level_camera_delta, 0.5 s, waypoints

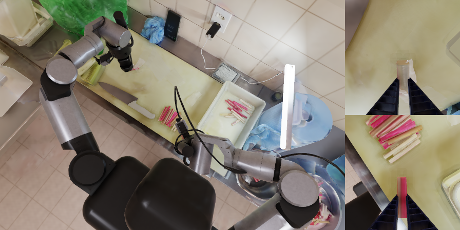R 61 912 111, -15 94 29, 90 1 45, 16. L -209 911 477, 0 100 0, -21 0 98, 17. Camera 962, 0 97 25, 100 0 0

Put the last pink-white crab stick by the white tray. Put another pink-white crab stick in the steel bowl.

R500469501501500500498 L502469501500500500498
